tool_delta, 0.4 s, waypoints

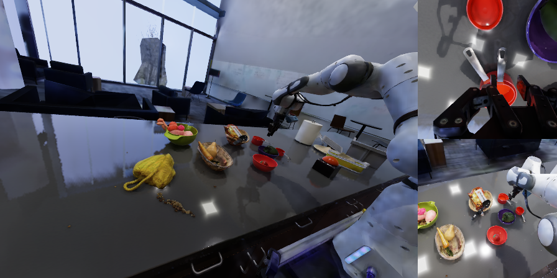R 530 309 1021, -5 100 5, -76 0 -66, 33. Camera 425, 9 40 91, 98 -22 0

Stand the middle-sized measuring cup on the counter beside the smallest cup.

R502500553501501504501
